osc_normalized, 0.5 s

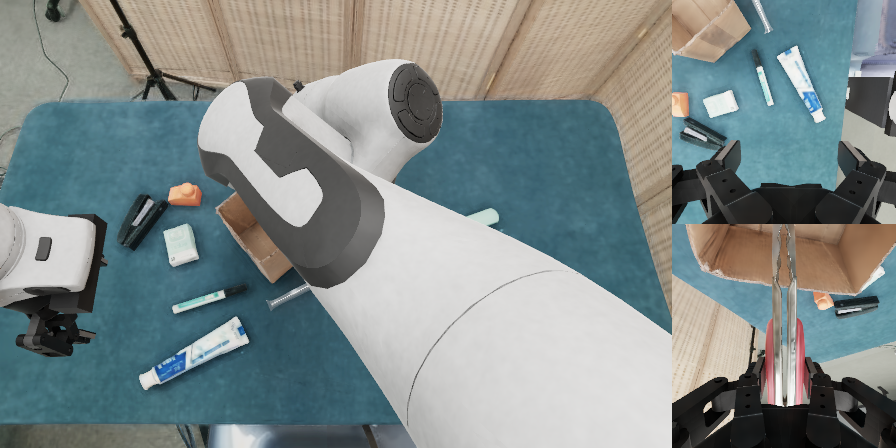R 591 52 304, 41 53 -74, -78 62 1, 33. L 336 254 318, 0 -1 -100, -100 -4 0, 85. Camera 220 -52 854, 37 0 -93, 0 -100 0

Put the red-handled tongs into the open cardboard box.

[0.002, 0.001, -0.005, 0.005, -0.002, 0.001, 1.00, 0.000, 0.000, 0.000, 0.000, 0.000, 0.000, -1.00]
